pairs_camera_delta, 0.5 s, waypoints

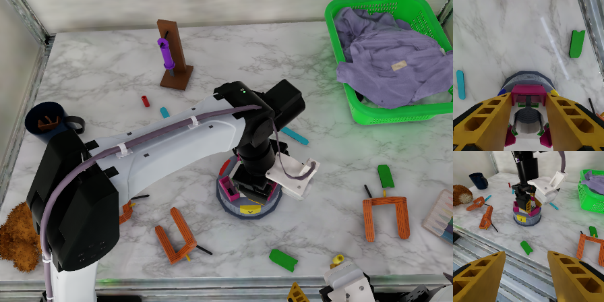R 138 197 500, -33 -47 82, 91 -39 14, 59. L 85 68 655, 29 55 78, -48 79 -38, 45. Camera 696, -5 -45 -89

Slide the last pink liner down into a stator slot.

R: position x=+0 y=+0 z=+0 rotation rx=+0.0 ry=+0.1 rz=-0.1 grip=-1 | L: position x=+1 y=+3 z=+5 rotation rx=-0.5 ry=+0.5 rz=-0.2 grip=+14
